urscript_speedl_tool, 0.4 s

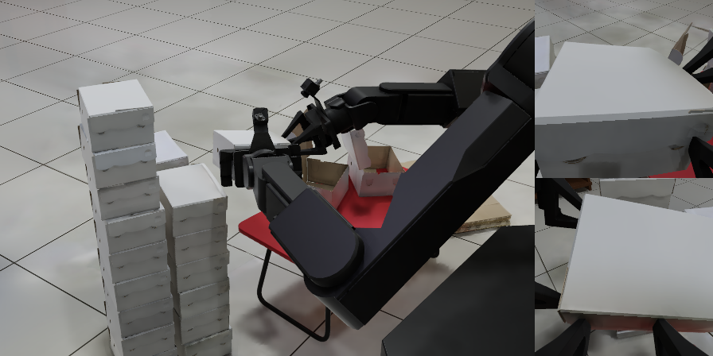R 31 606 1205, -88 38 -29, -31 1 95, 44. L -28 605 1140, -15 35 93, 99 1 15, 100. Camera 871, -1 49 87, 100 1 0

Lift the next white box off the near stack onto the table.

speedl(in_tool([-0.090, 0.003, -0.070, -0.07, -0.03, 0.03]), a=5) # right
rq_move(142) # right
speedl(in_tool([-0.047, 0.090, 0.045, -0.10, -0.02, 0.01]), a=5) # left
rq_move(0) # left
